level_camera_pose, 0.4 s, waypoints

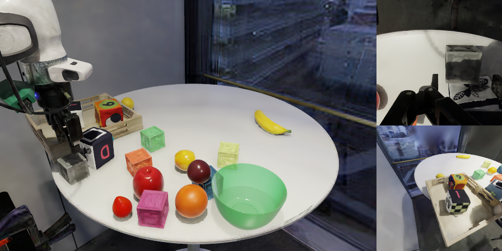R -294 350 534, 2 100 -1, -73 2 68, 71. Camera 448, 0 48 88, 100 0 0
R426588384502600499427502568071

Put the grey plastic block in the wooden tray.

R425589384499600501426499567074
